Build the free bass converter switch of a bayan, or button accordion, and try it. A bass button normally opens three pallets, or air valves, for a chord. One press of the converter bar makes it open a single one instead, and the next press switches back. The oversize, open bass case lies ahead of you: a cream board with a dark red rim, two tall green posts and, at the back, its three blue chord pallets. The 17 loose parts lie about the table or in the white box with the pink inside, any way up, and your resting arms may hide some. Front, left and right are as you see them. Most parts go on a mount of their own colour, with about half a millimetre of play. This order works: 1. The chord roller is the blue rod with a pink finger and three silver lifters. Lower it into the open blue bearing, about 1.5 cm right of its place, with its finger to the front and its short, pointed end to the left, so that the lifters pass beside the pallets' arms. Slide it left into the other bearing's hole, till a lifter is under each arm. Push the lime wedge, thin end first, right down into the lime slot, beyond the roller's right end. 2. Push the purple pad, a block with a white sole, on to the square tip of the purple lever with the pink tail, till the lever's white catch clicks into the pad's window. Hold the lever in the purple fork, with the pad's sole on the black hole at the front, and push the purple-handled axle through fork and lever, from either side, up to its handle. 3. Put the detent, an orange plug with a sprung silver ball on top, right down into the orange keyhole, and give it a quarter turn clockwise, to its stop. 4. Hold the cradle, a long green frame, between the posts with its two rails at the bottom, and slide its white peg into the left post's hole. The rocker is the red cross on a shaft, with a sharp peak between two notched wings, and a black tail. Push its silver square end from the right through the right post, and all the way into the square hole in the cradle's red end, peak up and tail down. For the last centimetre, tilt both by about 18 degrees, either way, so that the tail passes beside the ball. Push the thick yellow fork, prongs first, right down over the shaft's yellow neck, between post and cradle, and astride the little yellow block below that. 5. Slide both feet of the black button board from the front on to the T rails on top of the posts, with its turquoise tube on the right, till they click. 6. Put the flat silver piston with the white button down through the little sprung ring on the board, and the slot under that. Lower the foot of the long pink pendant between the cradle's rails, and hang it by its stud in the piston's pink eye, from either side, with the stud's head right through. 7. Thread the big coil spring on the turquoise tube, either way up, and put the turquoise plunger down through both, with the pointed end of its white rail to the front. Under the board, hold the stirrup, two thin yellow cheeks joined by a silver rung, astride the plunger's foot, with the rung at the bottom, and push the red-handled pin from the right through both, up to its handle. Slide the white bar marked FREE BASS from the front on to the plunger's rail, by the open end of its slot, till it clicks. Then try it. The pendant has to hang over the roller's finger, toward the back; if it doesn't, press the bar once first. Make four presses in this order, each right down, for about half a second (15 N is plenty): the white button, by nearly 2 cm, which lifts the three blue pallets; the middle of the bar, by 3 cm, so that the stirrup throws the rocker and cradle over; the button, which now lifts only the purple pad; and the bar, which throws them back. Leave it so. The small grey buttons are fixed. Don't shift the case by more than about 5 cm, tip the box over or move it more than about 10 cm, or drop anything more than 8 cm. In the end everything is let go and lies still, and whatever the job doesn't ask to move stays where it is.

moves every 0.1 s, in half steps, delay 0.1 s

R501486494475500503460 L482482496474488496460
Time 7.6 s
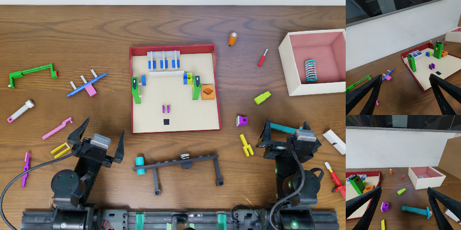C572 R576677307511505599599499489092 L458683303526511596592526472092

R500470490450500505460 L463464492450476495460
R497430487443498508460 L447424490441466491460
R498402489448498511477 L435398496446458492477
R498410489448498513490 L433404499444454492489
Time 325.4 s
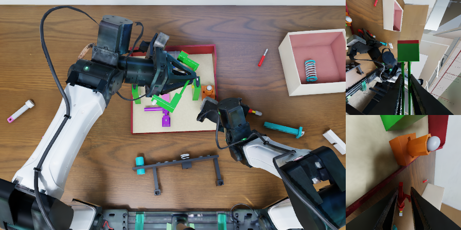C572 R546712335504566575527427563026 L510639320595532501531407518015

R504526511
R502524509
R502522502
R500518500
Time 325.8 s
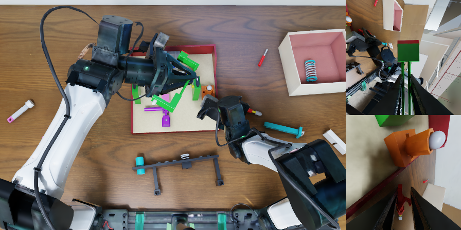C572 R547714337505566575528427562026 L510639320595532501531407518015

R498516498
R498516498
R498516498
R498514498
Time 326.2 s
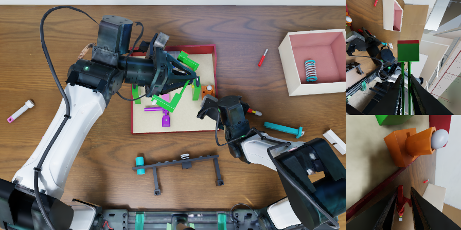C572 R547715337506566575528427562026 L510639320595532501531407518015

R498508498
R498504498
hold
hold
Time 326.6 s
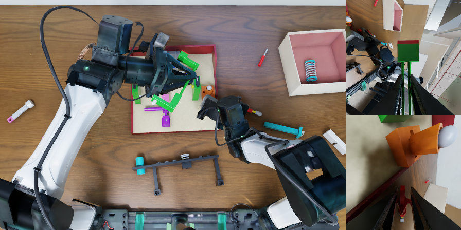C572 R547716337506567574529428563026 L510639320595532501531407518015

R498502498498498500474
R498502498498498500474
R498502500498498500493
R500502500498498500494
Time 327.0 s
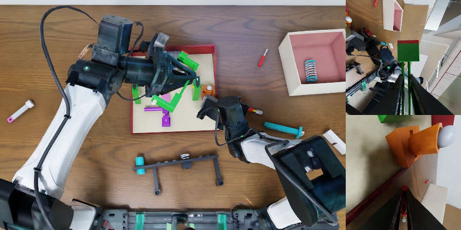C572 R547716337506567574529428563007 L510639320595532501531407518015

R500502500498500500494
hold
hold
hold
hold
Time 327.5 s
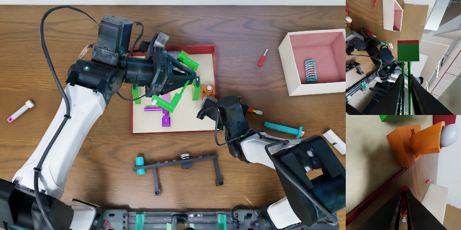C572 R547716337506567574529428563008 L510639320595532501531407518015

hold
hold
R500478498 L479524491526506510490
R500456498 L459550481553512518490
R499432496505502507494 L457570482578522526490
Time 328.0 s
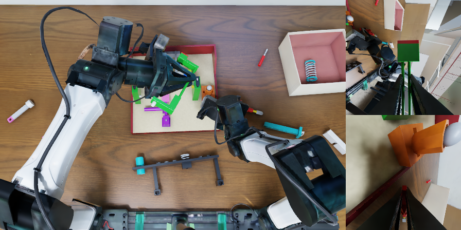C572 R547716336507569572528430565008 L509641319594534501533407514015

R492412498509506514494 L460584487590528530490
R494422490510512521494 L474594498591536534490
R498440483508518526494 L479600503590540538490
R500458473506522530494 L485602511588544538490
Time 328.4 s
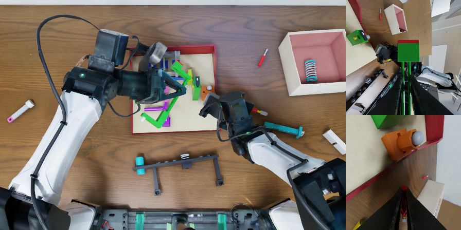C572 R548707334507571571533432565008 L505651315589545504544415472015

R501464467505524534494 L489612514583546541490
R503464460504528536494 L493618515576552544490
R506468452502532537494 L495618513574556543490
R513472443500542547494 L495614513571560542490
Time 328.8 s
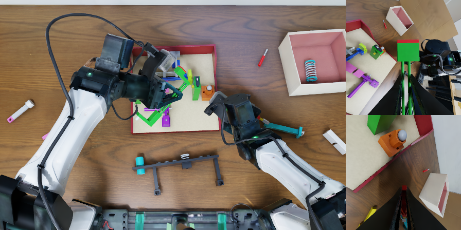C572 R550702328507572569550438560008 L503664317581558508547444432015

R516476436499552553494 L495612513568564544490
R514476446499562561494 L497608516566568543490
R510478457498570565494 L500604520564570543490
R503476478497574567494 L504590530559570540490
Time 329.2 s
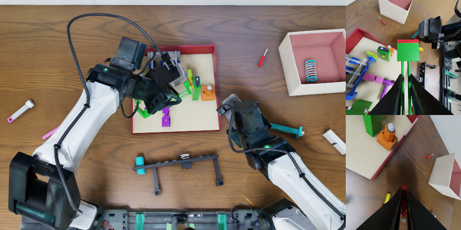C572 R554699318507577563576455546008 L502679319571570507530479407015

R498466500501578568494 L510578539555568537490
R496460518504580566494 L515562542546560531490
R495468521500582564494 L516556538537554527490
R495478530497582561494 L517550534530546523490
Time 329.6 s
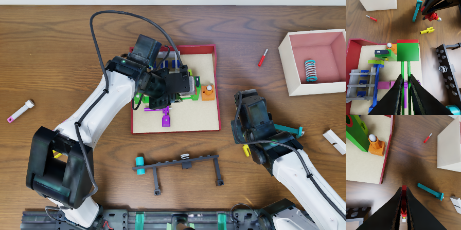C572 R555695316507581558598482513008 L502690326560580506501507400015

R494482536495584560494 L516548530524540520490
R494486544495584558494 L512556519517532516490
R493488550496584556494 L510564512512524513490
R494494554494586554494 L502572509506516510490
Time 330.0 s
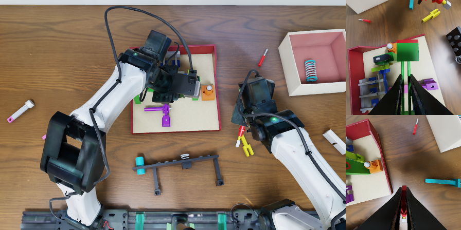C572 R555694321507586550595509471008 L504696331554584505482518403015

R496496554493586552494 L497578505503508507490
R500502557493586550494 L486570497499506506490
R500504557494588548494 L474564486492504507490
R502508556492588545494 L472552488492502507490
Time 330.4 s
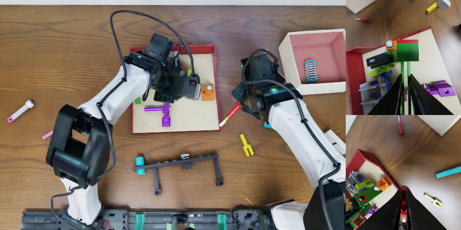C572 R555694331506590542570526433008 L505702334554584508478523405016

R504512556490588545494 L471542492492502507490
R506516555490588543494 L477538493493500505490
R507518553489588541494 L482538490493500505490
R487514532494562529494 L485538486491500504490
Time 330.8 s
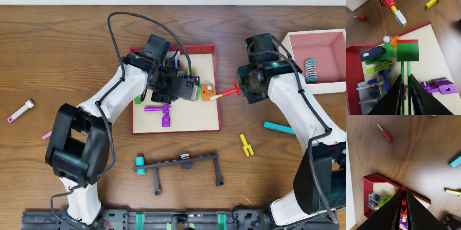C572 R555697340504594533528531409008 L503703335554584508477524406016

R466508515498538518494 L487538487491500504490
R465502502500518510494 L486536489491500504490
R467500503501508504494 L486536489491500504490
R477502501 L488530489493500505490
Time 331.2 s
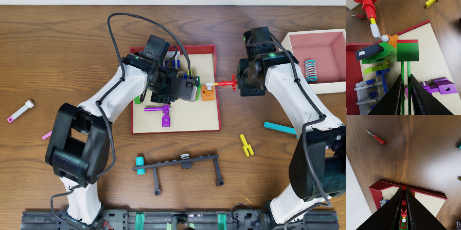C572 R553698343502595530505530405008 L502704334553585507477522405016

R484502500 L493520492
R489500502 L498508498
R489500502
R490500500
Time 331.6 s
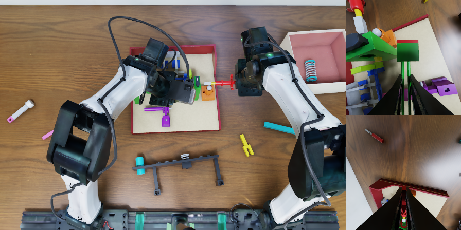C572 R551699343502595530503530405008 L501707333552585504476519405016

R492500500
hold
hold
hold
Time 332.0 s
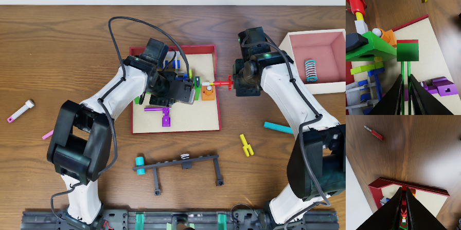C572 R550699343501595530504530405008 L501707333552585504476519405016

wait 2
L496500501
L493500503
L491500502
L490500500
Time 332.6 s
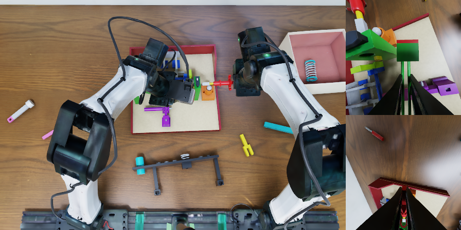C572 R550699343502595530504530405008 L500708333552586505476520405016

L492498498
L496498499
L498496500
L498496500
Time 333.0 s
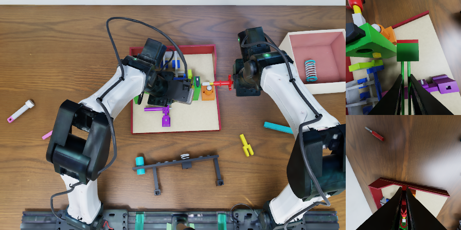C572 R550699343502595530504530405008 L499708333551586505476519405016

L498496500
L498496500
L500496498
L500496498
L500496498
L500496498
L500496498
L500496500
L502496500
L502496500
L502496500
L502496500
L502496500
L502496500
L502496500
L504496499
L509494496500502500490
L507494497
L508494500
L508494502
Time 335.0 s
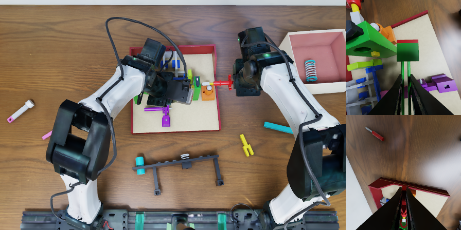C572 R550699343502595530504530405008 L499708333551586504476518405016

L508494502
L506494501
L506494501
L505494503
L505494503
L505494503
L505494503
L505494503
L503494503
L503494505
L502496502
hold
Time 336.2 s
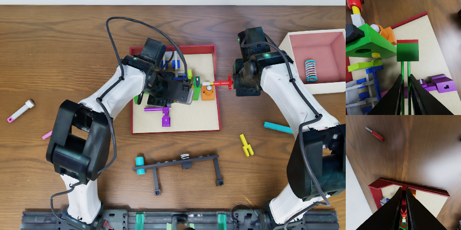C572 R550699343502595530504530405008 L499708333551586504476519405016

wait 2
L495498503
L492498507502498500490
L489498506
L486498507
L484498507
L483498504
L483498504
L483500504
L483502504
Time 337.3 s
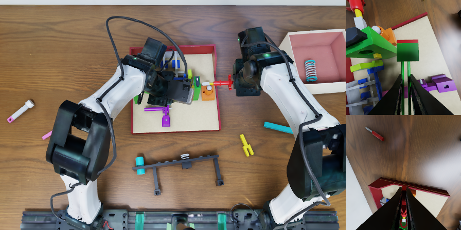C572 R550699343502595530504530405008 L500707333551586504475519405016

L483502504
L483502504
L483502502
L487502501
L492502498
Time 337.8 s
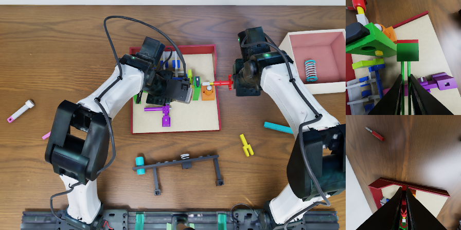C572 R550699343502595530504530405008 L499707334552586505476520405016

L492502498
L492502498
L492502498
L492504498
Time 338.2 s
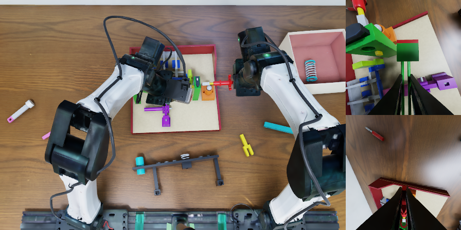C572 R550699343502595530504530405008 L499707334552585504475520405016

L492504500
L494504501
L496502501
L496502501
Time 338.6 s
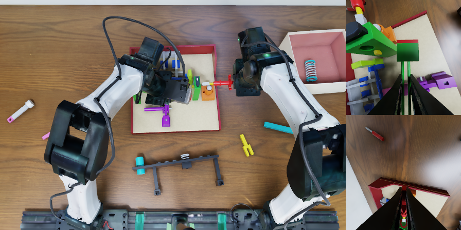C572 R550699343502595530504530405008 L498707333552585504475520405016

L496502501
L496502501
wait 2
L498502502498494502490
L499502506498492502490
L498502508498490502490
L498502508498490502490
L498502510500490502490
L498502510500490502490
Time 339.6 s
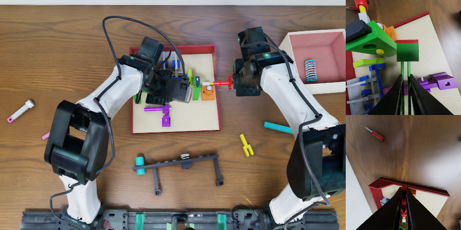C572 R550699343502595530504530405008 L498707334552585505477520405015

L500502508500490502490
L507500506500492502490
L509500506498492500490
L509500506500492500490
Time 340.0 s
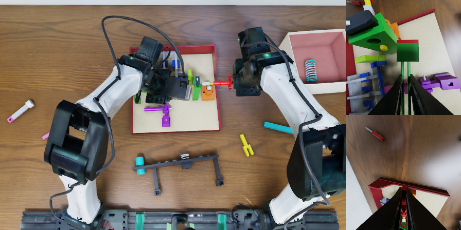C572 R550699343502595530504530405008 L498707335551585508482520404015

L509500506500492500490
L509500506500492500490
L509500506500492500490
L509500506500492500490
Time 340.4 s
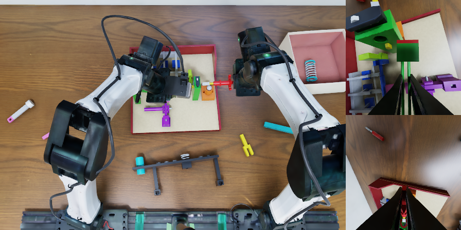C572 R550699343502595530504530405008 L498707336551586510487519403015

L509500504500494500490
L509500504500494500490
L511500505500494500490
L511500505500494500490
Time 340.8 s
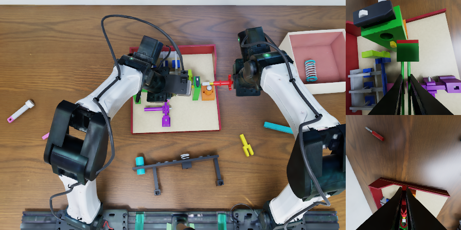C572 R550699343502595530504530405008 L498707338550586512491519402015

L511500505500494500490
L511500505500494500490
L513500505500492500490
L513500505500492500490
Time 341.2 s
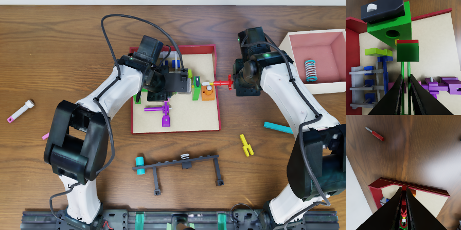C572 R550699343502595530504530405008 L498707339549586515495519402015

L513500505500494498490
L514500503500494498490
L511500505500494498490
L507500506498494500490
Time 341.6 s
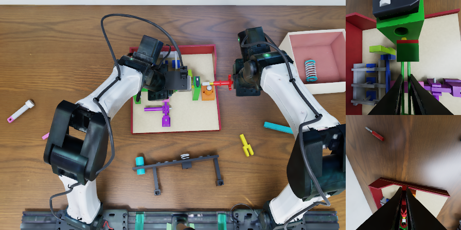C572 R550699343502595530504530405008 L498707340548586517501520402015

L503500505500496500490
L499500504502498498490
L503498505510500500490
L505498505518502500490
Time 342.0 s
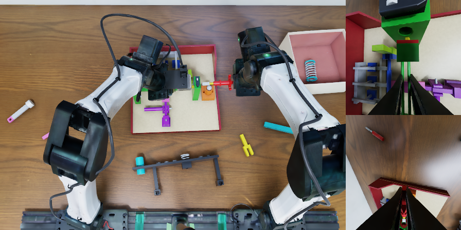C572 R550699343502595530504530405008 L498707341548585519503521402015

L503502503514502501490
L502504500507502504490
L502506498503502507490
L502506498503502507490
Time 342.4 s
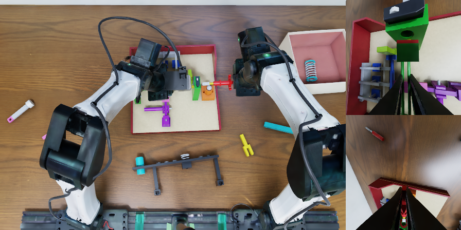C572 R550699343502595530504530405008 L498707341550583524504526404015

L502506498503502507490
L502506498503502507490
L502506498
L502504498
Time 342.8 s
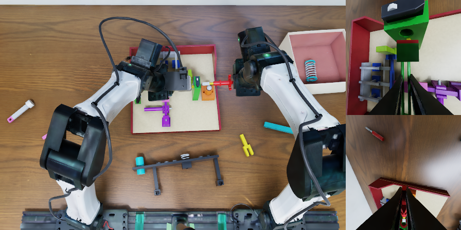C572 R550699343502595530504530405008 L498707341549583525503527404015

L502504498
L504502499
L504502499
hold
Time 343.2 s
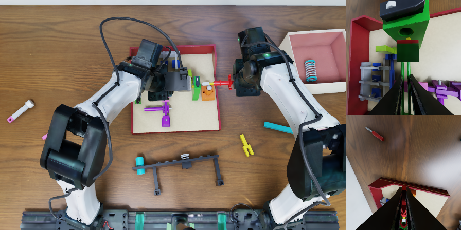C572 R550699343502595530504530405008 L498707341548584525503528404015

L504500499
L504500499
L504500499
L504500499
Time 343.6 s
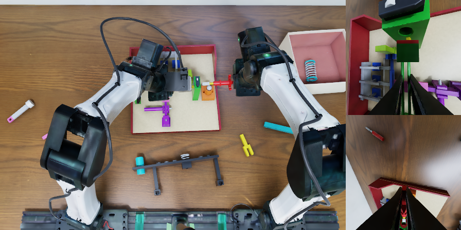C572 R550699343502595531504530405008 L498707341547584526503528404015

L504500499
R498500500
R494500501502500502494
R490500500
R490500498
R493502496
R497502497
hold
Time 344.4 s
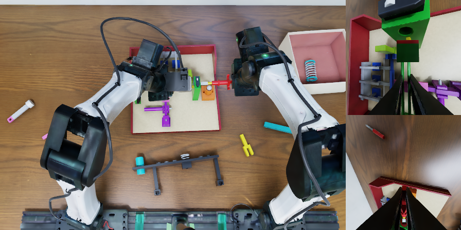C572 R549698343502595531504531405008 L498707341547584526503528404015

R497502497
R498502498
R498502498
hold
hold
R499502496
R501502496
hold
hold
R501502496
hold
R501502496
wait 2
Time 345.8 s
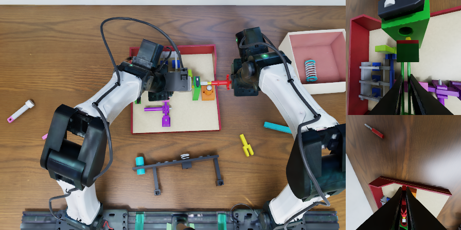C572 R549699343501595531504531405008 L498707341547584526503528404015

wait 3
R498498500500500500505
R497498497
R495498497
R492498498
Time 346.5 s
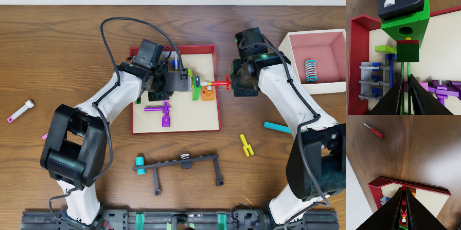C572 R548699343501595531504531405008 L498707341547584526503528404015

R492498498
R490498500
R488498499
R486498499
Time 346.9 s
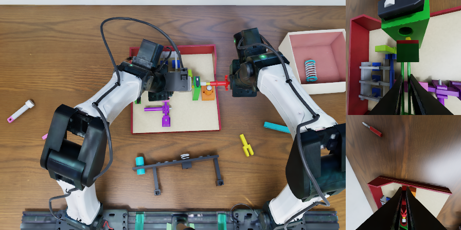C572 R547699343501595531502531405008 L498707341547584526503528404015

R488498499
R488498499
R488498499
R488498499
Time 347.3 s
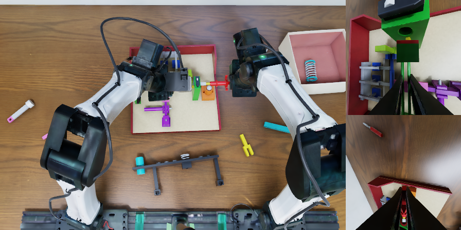C572 R547699343501595531503531405008 L498707341547584526503528404015

R488500499
R488500499
R490502500
R490502500
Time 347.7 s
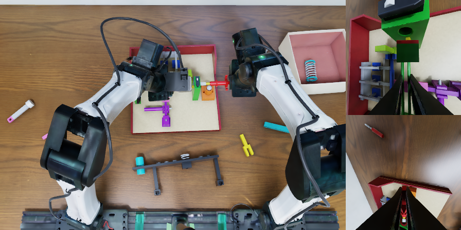C572 R547698343503595531503531405008 L498707341547584526503528404015

R490502500
R490502500
R490502500
R490502500
R490502500
R490502500
R490502500
R490502500
R490502500 L498500502500498502490
R492502500 L498500502499498506490
R490502500
R490502500 L495500503
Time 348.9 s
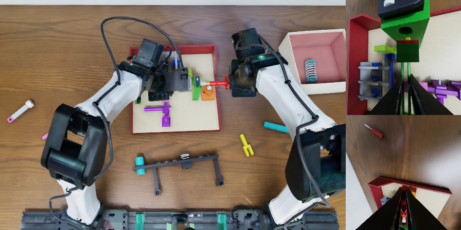C572 R547698343503595531503531405008 L498707341547585525502527404015

R492502500 L495498505
R492502500 L495498503
R492502500 L495498503
R492502500 L495498503
R492502500 L497498503
R492502500 L497498503
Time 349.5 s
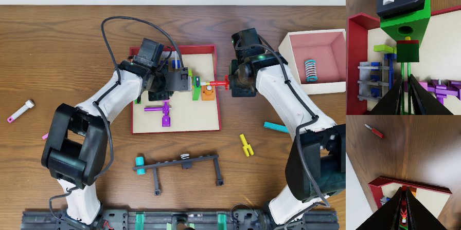C572 R547698343503595531503531405008 L497707341547585524502526404015

R492502500 L497498503
R492502500 L497498503
R492502500 L497498503
R492502500 L497498503
R492502500 L497498503
R492502500 L498498502
R492502500 L498498502
R492502500
R492502500 L498498502
R492502500
R492502500
R492502500
R492502500
R485502501498498502506
R480500500
